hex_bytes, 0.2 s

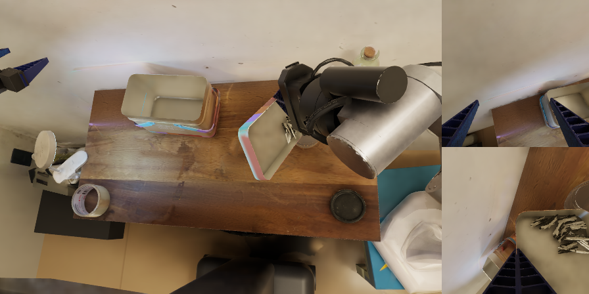R -25 552 246, -40 76 52, 23 63 -74, 2. L -493 389 314, 27 58 76, 94 1 -34, 103. Camera 705, -24 94 26, 97 25 0

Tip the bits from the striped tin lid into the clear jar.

8348047E18597E585BFFF800800800800800800000
